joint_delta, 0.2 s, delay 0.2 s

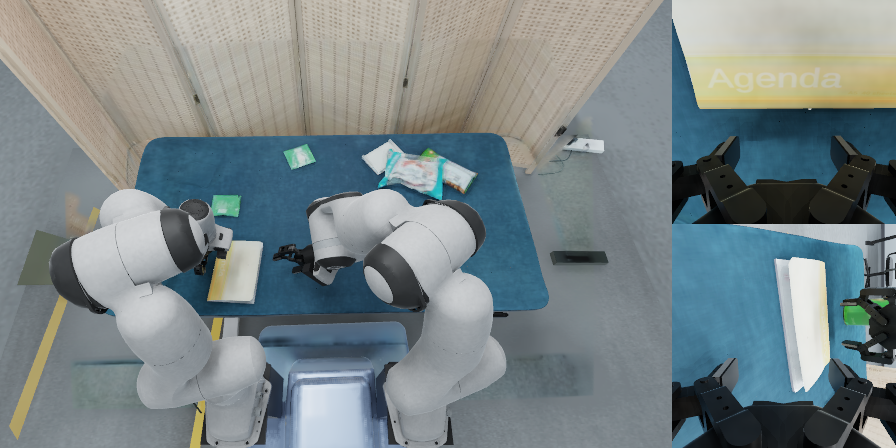R joints 21 18 17 -142 113 144 75, 347 134 73, 4 78 -62, 17 61 78, 80. L joints 14 11 8 -154 43 166 28, 380 398 35, 0 21 -98, -100 5 1, 80. Camera -106 -22 1211, 46 0 -89, 0 -100 0

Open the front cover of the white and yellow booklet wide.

R500503500502501501499500 L495516508505518511481501
